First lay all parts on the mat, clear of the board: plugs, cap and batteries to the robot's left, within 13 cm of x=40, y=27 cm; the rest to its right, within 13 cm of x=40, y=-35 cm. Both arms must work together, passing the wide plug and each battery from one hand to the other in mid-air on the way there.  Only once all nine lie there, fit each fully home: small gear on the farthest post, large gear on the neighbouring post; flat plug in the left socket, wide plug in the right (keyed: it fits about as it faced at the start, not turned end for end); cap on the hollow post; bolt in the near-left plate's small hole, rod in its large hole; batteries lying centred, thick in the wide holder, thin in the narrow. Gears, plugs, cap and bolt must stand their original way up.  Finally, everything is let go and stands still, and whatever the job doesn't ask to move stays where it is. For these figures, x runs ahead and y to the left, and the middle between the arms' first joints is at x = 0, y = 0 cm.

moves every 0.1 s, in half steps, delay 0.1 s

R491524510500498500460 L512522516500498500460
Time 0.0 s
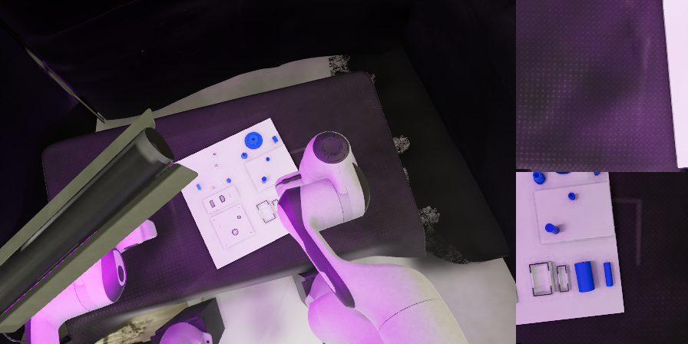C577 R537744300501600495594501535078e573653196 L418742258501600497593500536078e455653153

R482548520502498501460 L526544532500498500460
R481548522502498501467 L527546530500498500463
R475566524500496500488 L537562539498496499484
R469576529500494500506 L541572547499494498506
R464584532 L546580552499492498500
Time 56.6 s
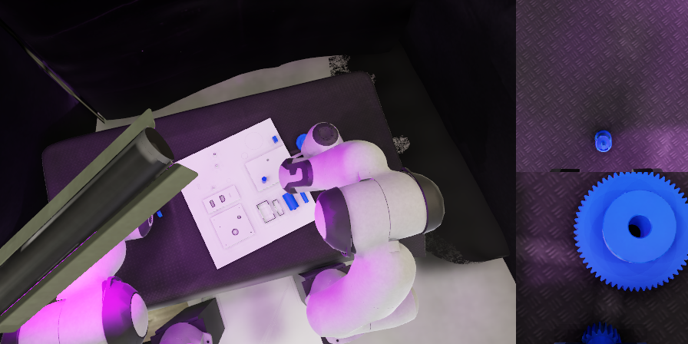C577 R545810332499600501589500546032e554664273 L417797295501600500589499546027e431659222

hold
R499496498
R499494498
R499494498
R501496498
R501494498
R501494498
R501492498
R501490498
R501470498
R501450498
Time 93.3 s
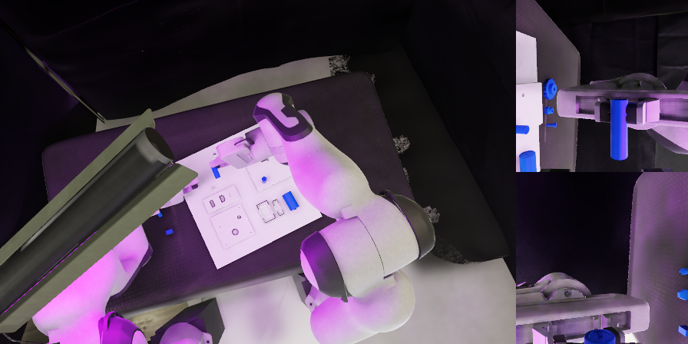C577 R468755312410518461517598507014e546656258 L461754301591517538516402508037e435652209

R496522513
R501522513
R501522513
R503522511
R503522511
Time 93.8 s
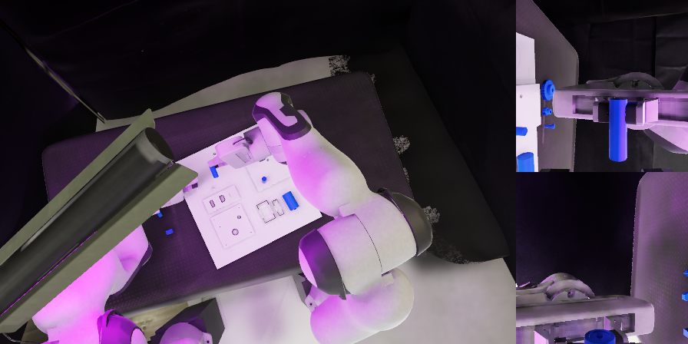C577 R467755313409517461516599507014e545657260 L461754302591517539515401507037e435652210

R501522511
R502516509
R498508506
hold
hold
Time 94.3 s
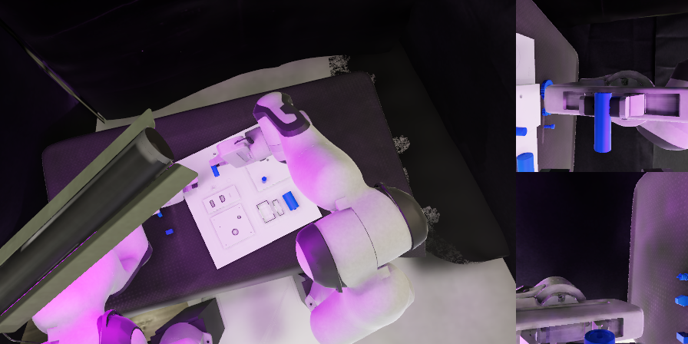C577 R467759314409517462516599507014e544658262 L461754302591517539515401507037e435652210

R501494498
R502496499
R503496497
R503496497
R503498497
R503498497
R503498497
R503498497
R503498497
R503498497
R503498497
R503498497
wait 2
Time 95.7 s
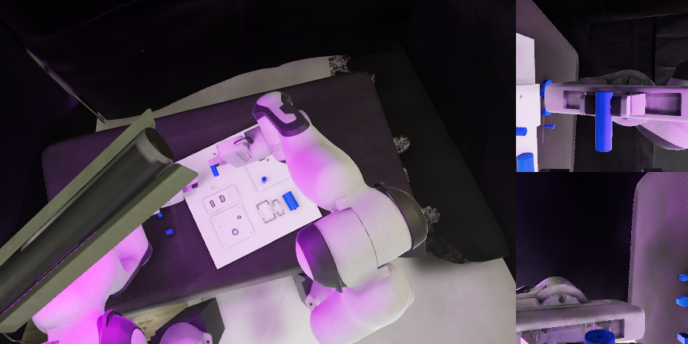C577 R467758314409517462515599507014e544658262 L461754302591517539515401507037e435652210

hold
hold
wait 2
L518502511
L533504524501500502500
L534506526
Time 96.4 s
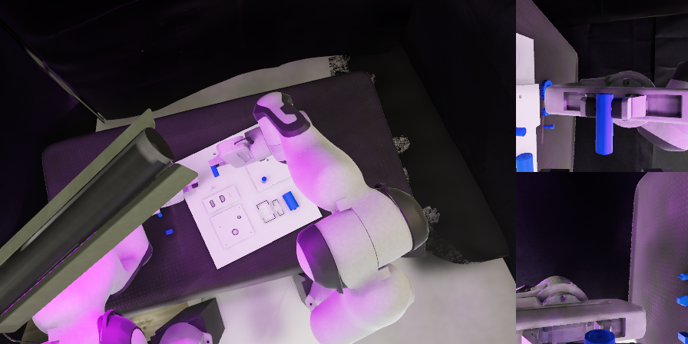C577 R468758314409517462515599507014e544658261 L462754302591516539514401507037e435652210

L539512530
L537514531
L535516531
L531518530
L523518527
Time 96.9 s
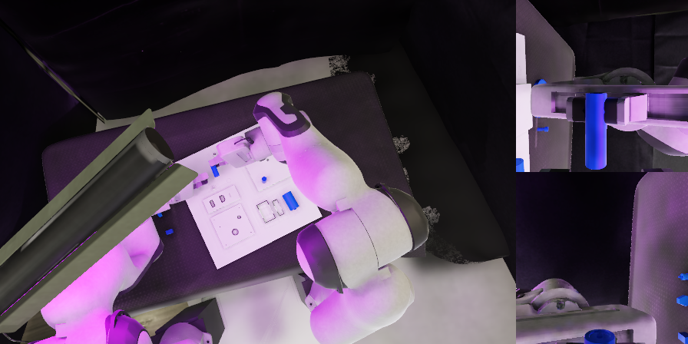C577 R468758314409517462515599507014e544658261 L469754305591516539515401506037e436653211

L520516526
L518516526
L518516526
L520516524
L518514524
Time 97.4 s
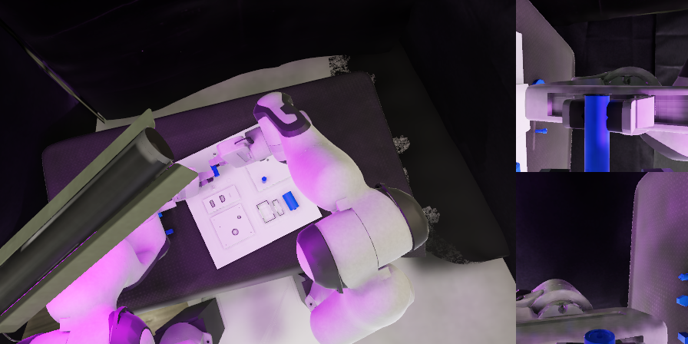C577 R468758314409517462515599507014e544658261 L472755306591516539515401507037e436653212

L513514520
L507512519
L503512518
L503512518
L503510518
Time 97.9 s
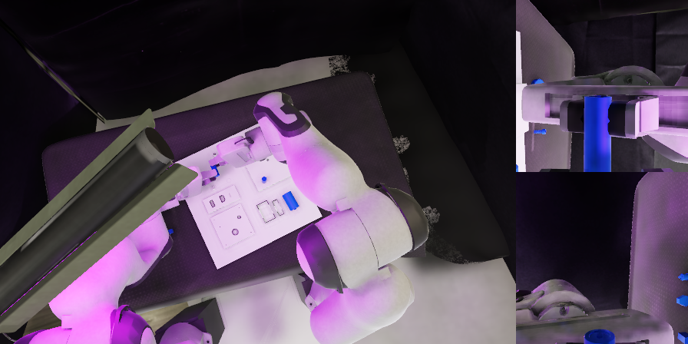C577 R468758314409517462515599507014e544658261 L473755307591516539515401507037e437654213

L504510516
L504506509
L501504504
hold
hold
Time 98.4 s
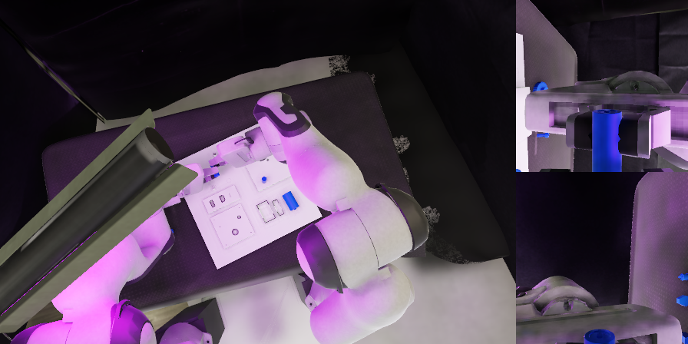C577 R468758314409517462515599507014e544658261 L474757309591517539516402507037e436654215

hold
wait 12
L501498498500502500476
L501498498500502500476
L501500498500502500491
hold
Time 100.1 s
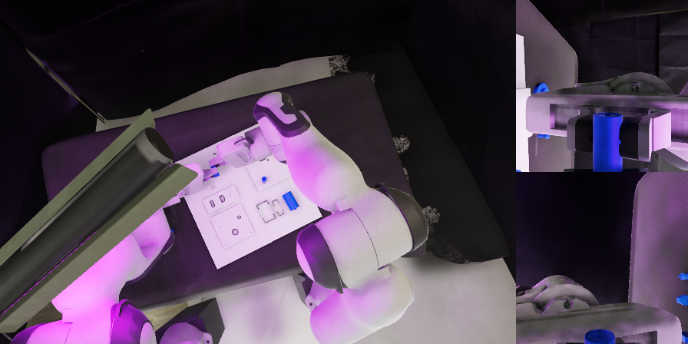C577 R468758314409517462515599507014e544658261 L474757309590518539516402507014e436654215

hold
hold
L501500498500502500487
L501498498500502500487
L501498498500502500487
hold
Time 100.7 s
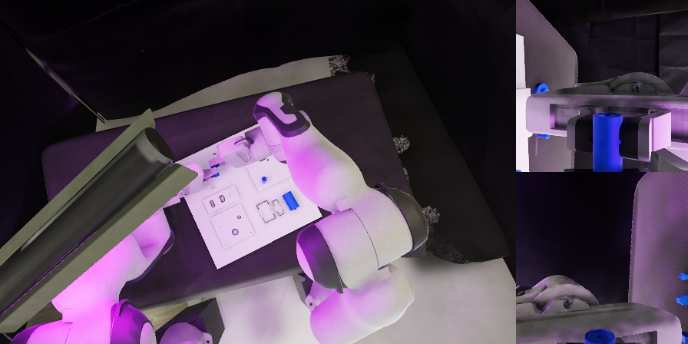C577 R467758314409517462515599507014e544658261 L473757309590518539517402507014e436654215

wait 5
R499500502501500498523
R501500502501500498523
R501500502500500500521
hold
R499498498 L498504501
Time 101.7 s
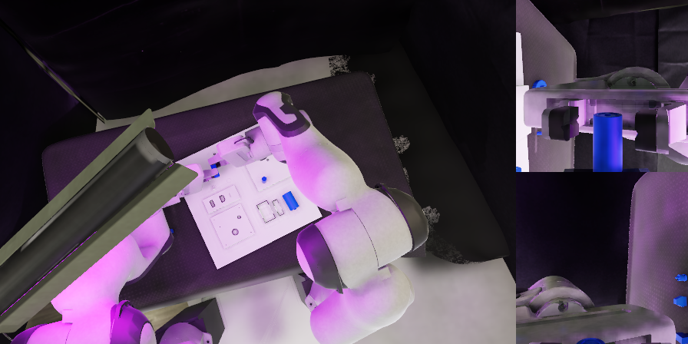C577 R468758315409518462516598507035e544658261 L474756309591517537516402506014e436654215

R497498495 L498504501
R497498495 L498504501
R497498495 L499504502
R499498498 L499504502
L499504502
R510494503 L499504502
R521492508 L499504504
R543490518 L486500498
R563486528 L475498493
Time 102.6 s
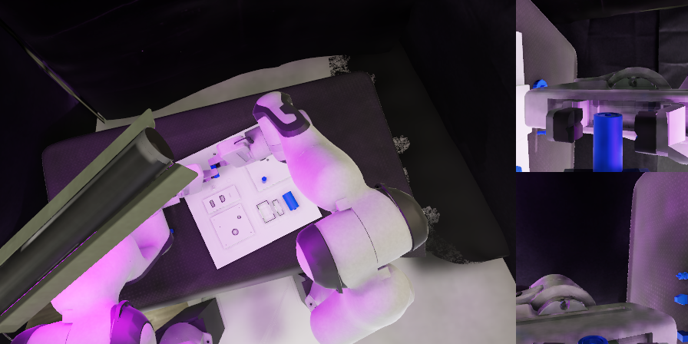C577 R469758314410518461516598508035e545658261 L474756309591517538516402506014e436654214

R575502513506500487506 L456514477494496513490
R580520495512498472506 L444528462487498525490
R578530474517498463500 L436538447483500539490
R573534462521500456500 L434540440479500544490
R554520461518502466500 L449526451486502536490
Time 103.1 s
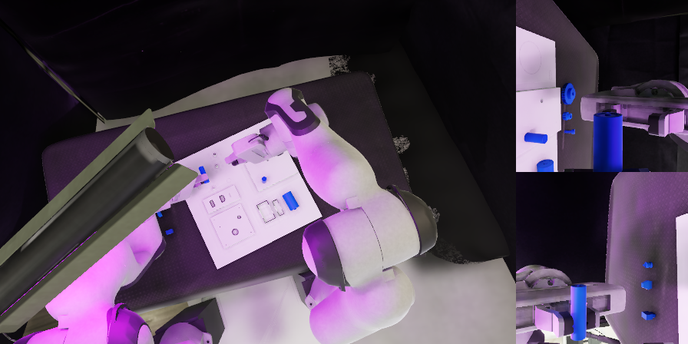C577 R482764316415533460530594514040e548656260 L463763304586533538530406515014e436653212

R555520459518502464500 L449526451486502536490
R562524457519500462500 L446532448483502539490
R554520463517500467500 L454528456485502533490
R559524460518502466500 L451530453484500535490
R564528458521502462500 L446534449483500539490
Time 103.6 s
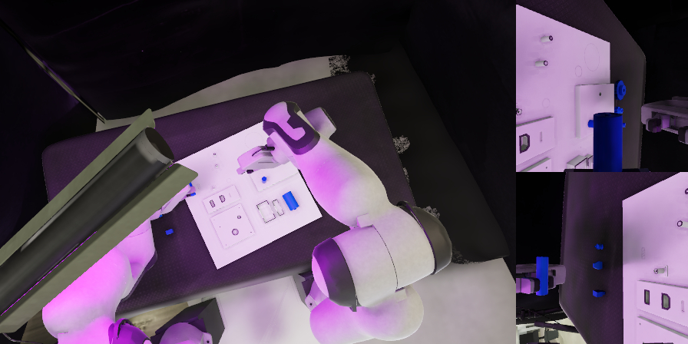C577 R492770311425554462549584524040e551653253 L454770296577554535548416524014e438651207

R554524463517502467500 L454528456486502534490
R557524458520500466500 L451528453486502536490
R564528458521500462500 L443532451483502539490
R554522463517500467500 L454526458486502534490
R557524460520500466500 L450530455486502536490
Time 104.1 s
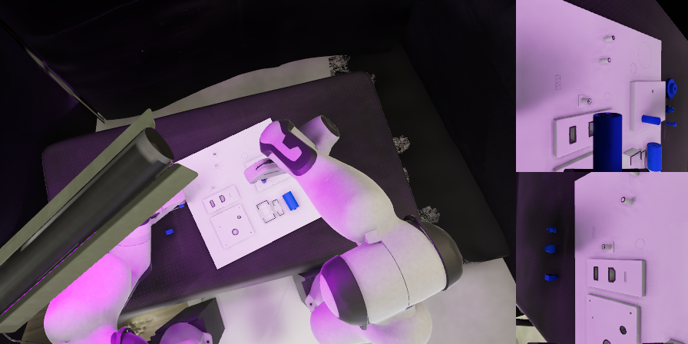C577 R502777306440573466565569533040e553650247 L444777288563573529565431533014e439650204

R562528457521500462500 L445534451483502539490
R552522463519500468500 L453528460485502533490
R556526457520500466500 L452530457484502535490
R560528457523500463500 L446534456483502537490
R552524463519500468500 L454528462487502532490
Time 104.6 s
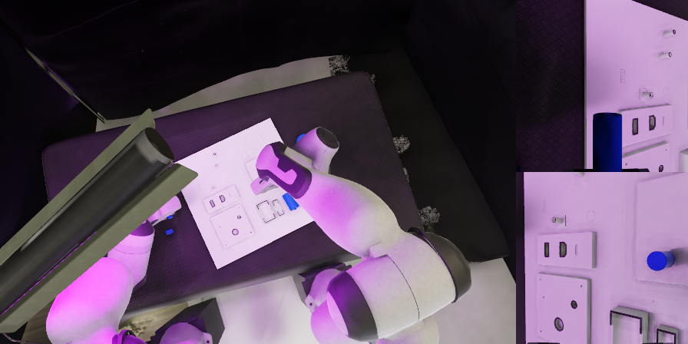C577 R512783301458587473577550540040e555649242 L434784281545587521577450540014e440650204

R555526459520500466500 L451532459486502534490
R561530459523498463500 L444538455483500539490
R553524465521500469500 L454534464486502534490
R556528462522498467500 L451540461484502535490
R561532461523498463500 L447546460483502537490
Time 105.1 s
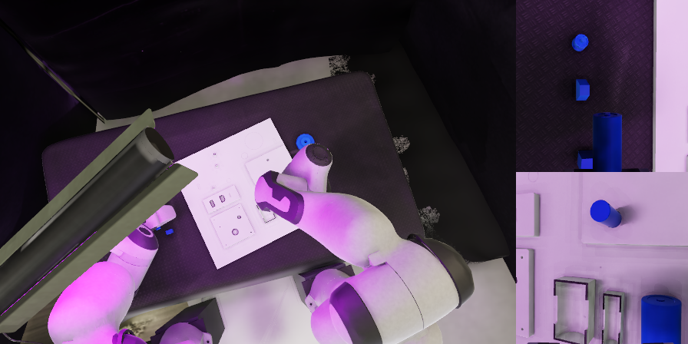C577 R521790296479596481584528547040e556649239 L424790273526596513585471544014e439650205

R553526467521500470500 L455542469485502531490
R555528466521500470500 L461556470485500533490
R555528468521500470500 L465564476484500535490
R549526472517500476500 L476562483488502530490
R533518478512502487500 L488564492493502519490
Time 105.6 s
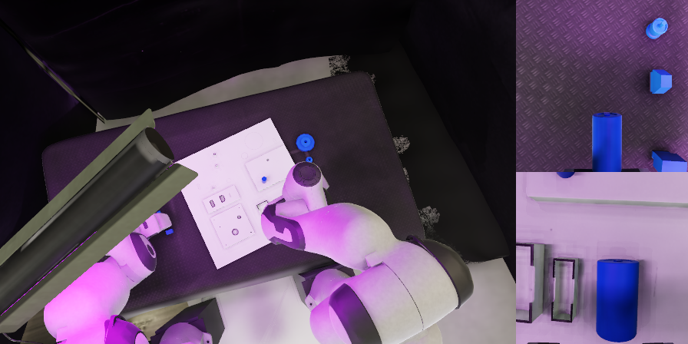C577 R531795291501600490586505551040e555648239 L415798265504600502588495547014e436652210

R518510486509504496500 L498560501497502510490
R508506494508504500500 L501556504
R504504495506504500500 L500548508
R504504493506502500500 L499542512
R504504493 L500536515
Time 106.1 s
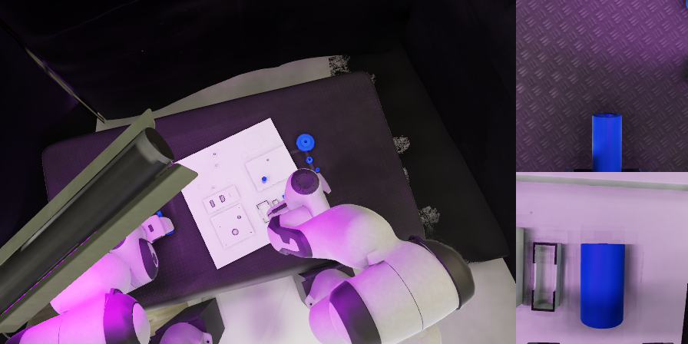C577 R532796290503600492586501551040e556649239 L415806263501600500588499548014e433656218

R506504493 L500534516
R505502495 L501530517
L502528515
L502526515
L504522516
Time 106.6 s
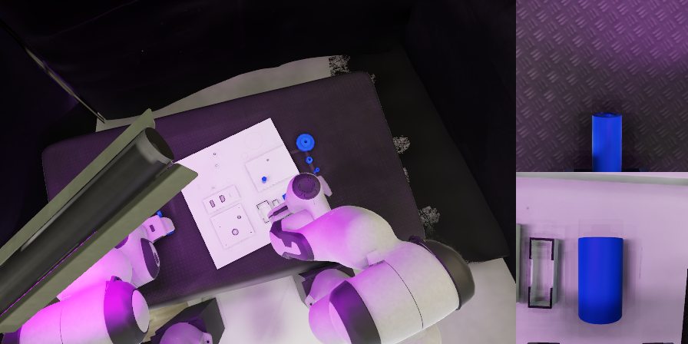C577 R533797290503600494586501550040e556649239 L414810264500600500588500547014e432659223

L504520516
L504518516
L504518516
L503516513
L503516513
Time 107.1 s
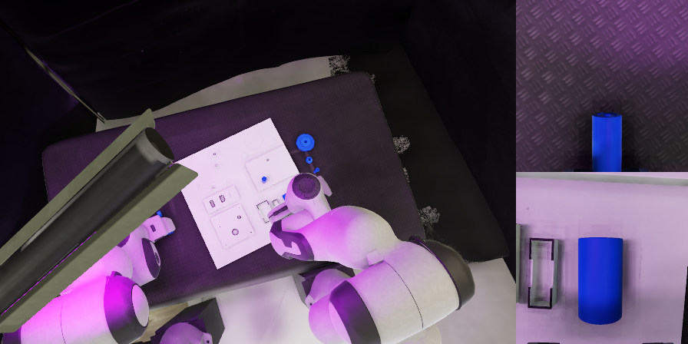C577 R533797290503600494586501550040e556649239 L414811264500600500588500547014e431660224

L503514513
L504512514
L504512514
L504512514
L503510511
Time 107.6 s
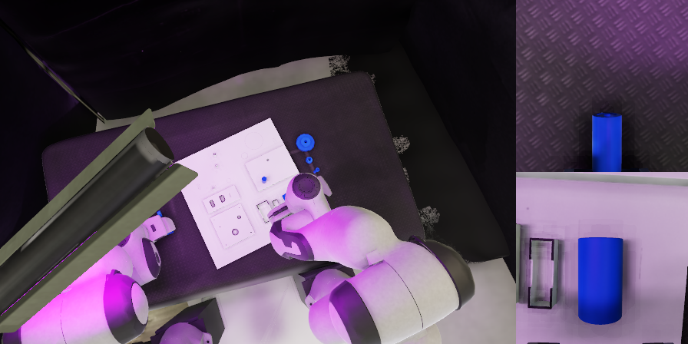C577 R533797290503600494586501550040e556649239 L415812264500600500588500547014e431660225

L502508509
L500508506
L501508504
L501508504
L501508504
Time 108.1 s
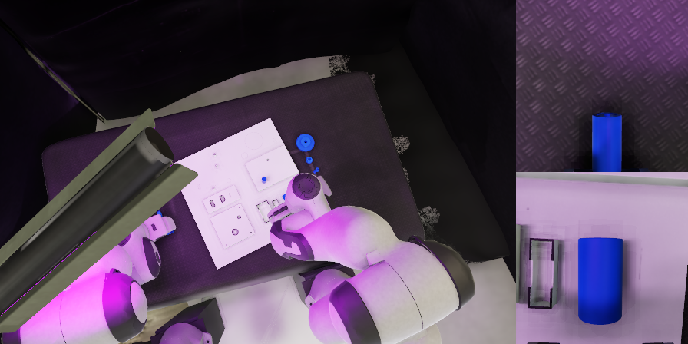C577 R533797290503600495586501550040e555649240 L415812265500600501589500546014e430661225

R490508514501500502500 L501504502
R482516528503500503500 L499498502
R473528546507500504500 L500498500498500499514
R463542556507500504500 L500498500498500499512
R468560547505500504500 L500498500498500499512
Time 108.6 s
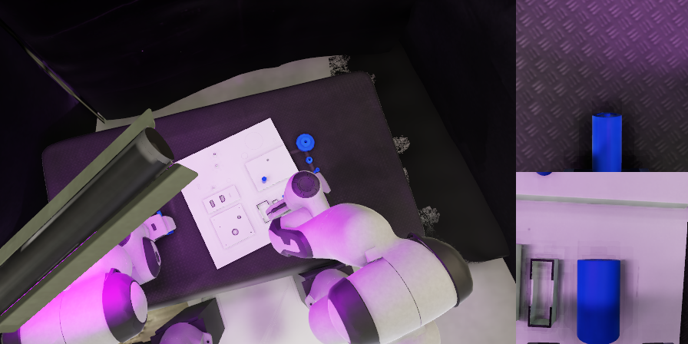C577 R530796295500600499586500550040e554650243 L414812265500600501589500546026e430661225

R474574534
R483576518 L501494498
R489572509 L501490498
R492554506 L501478498
R495538505 L501464498
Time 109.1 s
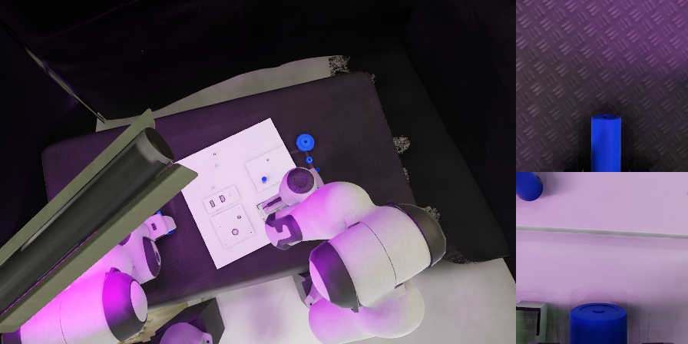C577 R528806299499600500586501551040e549654255 L415812266500600501589499546024e430660225

R495524505 L501448498
R495516503 L501436496
R498512501 L502434494
R498512501 L505446491
R499512502 L506452485
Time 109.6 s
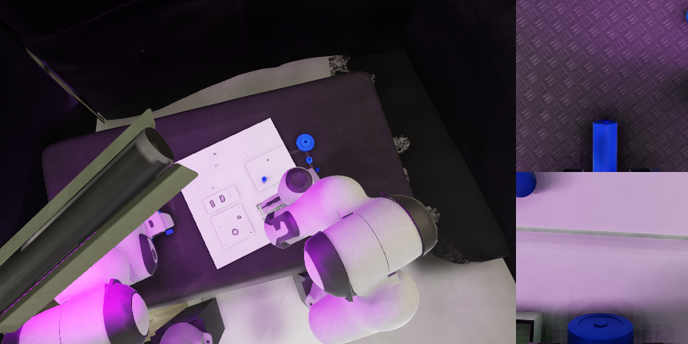C577 R527807299499600500586501551040e547656259 L414806267500600500589500546024e432657220

R501510502 L509460484
R501506502 L509462484
R501502502 L509462484
R502500501 L508462486
L506462485
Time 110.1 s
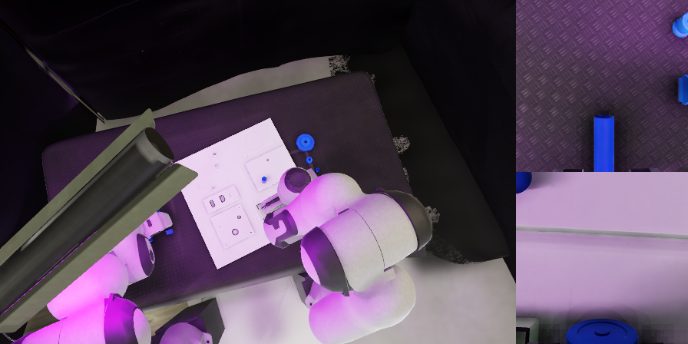C577 R527809299500600500586500550040e546657261 L414801267500600500589500546024e434654215

L506466485
L508472486
L509478484
L509484484
L508486486
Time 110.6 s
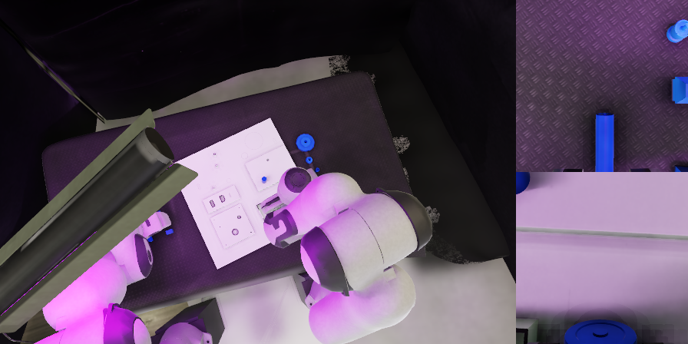C577 R527809300500600500586500550040e546657261 L414799267500600501589500546024e435653211

L508486486
L507486490
L506488493
L504492495
L501498498
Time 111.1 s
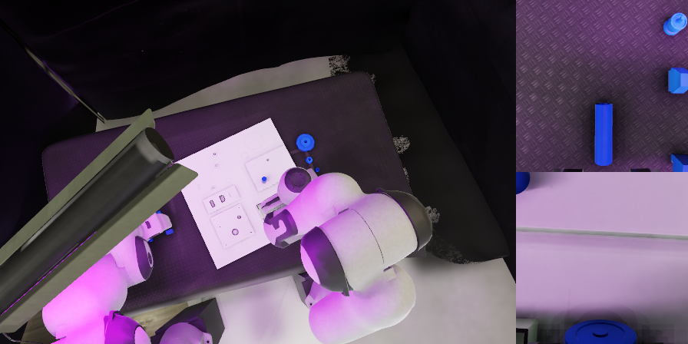C577 R527809300500600500586500550040e546657261 L415797265500600500589500546024e436652209

hold
L498504501
L498504501
L499504502
L499504502
L499504502
L499504502
L499504502
L499504502
L499504502
L499504502
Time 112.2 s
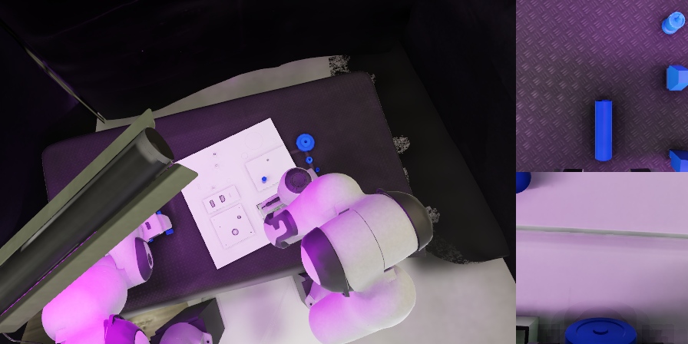C577 R527809299500600500586500550040e546657260 L415797265500600500589500546024e436651208

L499504504
L499502504
L499502504
L499500504
hold
hold
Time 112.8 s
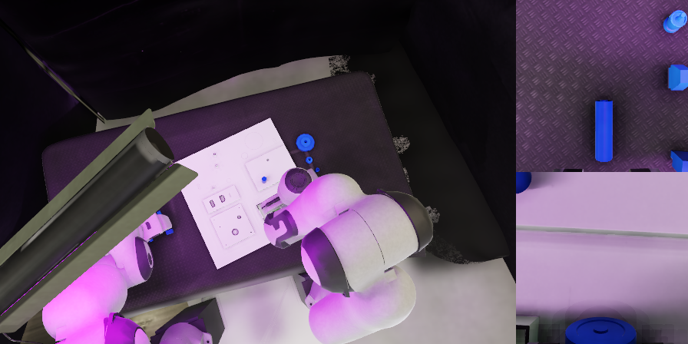C577 R527809299500600500586500550040e546657260 L415797265500600500589500546024e436652208

hold
hold
R500500500502500501460
R500500500502500501460
R500500500502500501468
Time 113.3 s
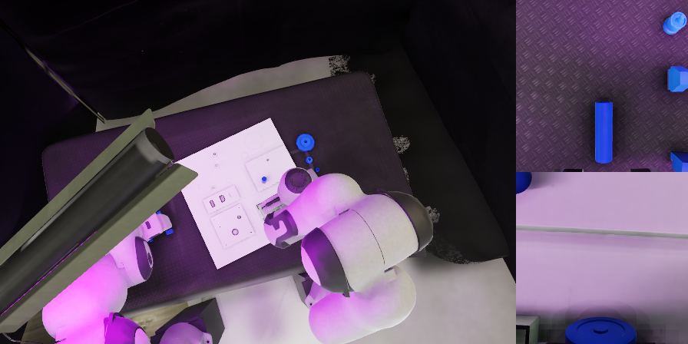C577 R527809299499600500586500550032e546657260 L415797265500600500589500546024e436652208

R500500500500500500468
R502500501500500500468
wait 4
R502482501
R502462501
R500432500
R502410499
R503422497
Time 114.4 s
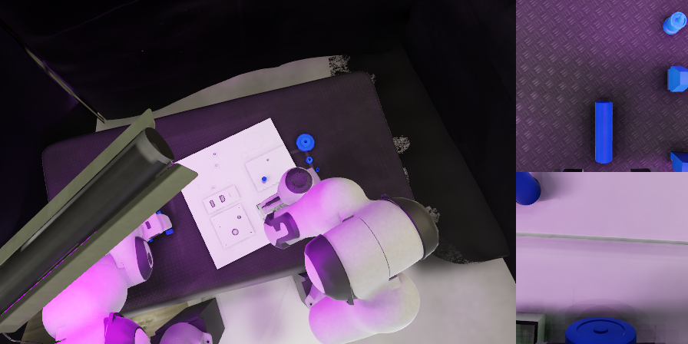C577 R527803300499600501586500551032e549654254 L415797265500600500589500546024e436652208

R499414496496502505490 L515486513508500488531
R496410491490502512490 L528472525513502475531
R496422491490500514490 L528468525514504473518
R481418495485498525490 L537454531516506465500
R466416495480498534490 L542442537520506458500
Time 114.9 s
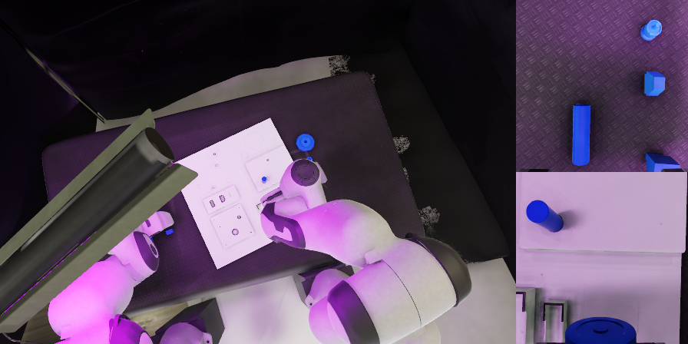C577 R526789301493600498587507548032e556648238 L419795268511599505587488547053e438651207

R444420501476498543490 L548432545524508451500
R425422508476498547490 L551426548529508450500
R410434516475498551490 L553424548529508448500
R401446518475498551490 L555424549531506448500
R397458521473498551490 L555426549531506448500
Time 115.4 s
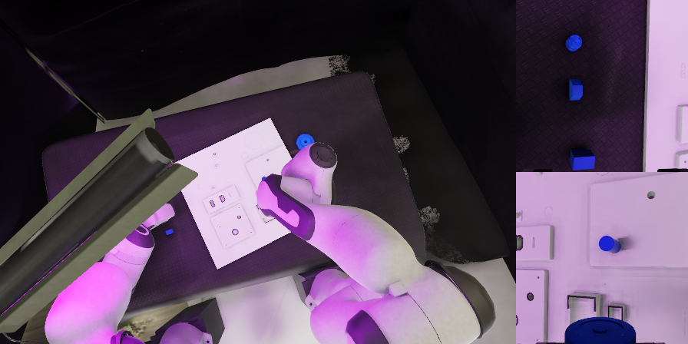C577 R515777301466593486583536543032e561647230 L429785276540590516580457543053e439650203

R394464524473498551490 L554426551533506449500
R392470528473496551490 L552426550534506447500
R391474532473496551490 L551426549534504447500
R391476534475496551490 L548424551534504447500
R390476536475498551490 L548426553535504450500
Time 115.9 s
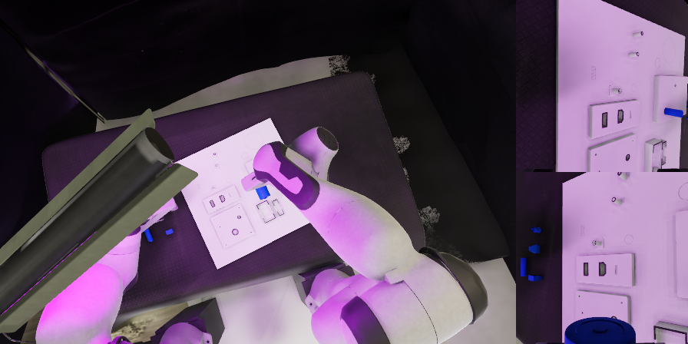C577 R498769303440576474568565534032e558648236 L440774285566570527562429534053e439649201

R388474535475498553490 L547426555535502450500
R388474535475498553490 L547430555535502448500
R388472537477498554490 L546432557535502448500
R392472536479498552490 L543438556535502450500
R416480533484498541490 L527454545529500462500
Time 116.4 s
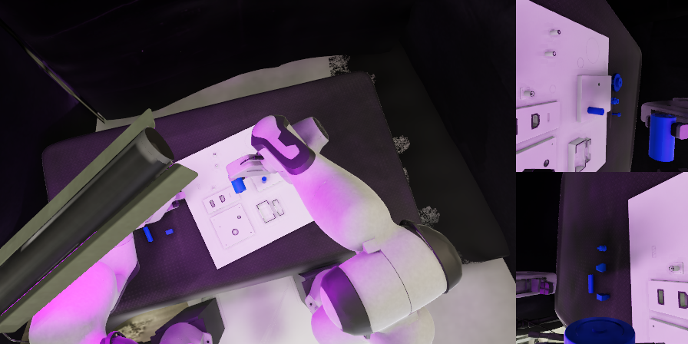C577 R481764307421551465546586520032e551651247 L450762292584542534536409522053e438650203

R425482531487498538490 L520458541526500468500
R430482526488498536490 L516460538525498470500
R433478525488498534490 L514458537525498472500
R438480522491498531490 L513462535523498475500
R445482520492498529490 L505472526521498483500
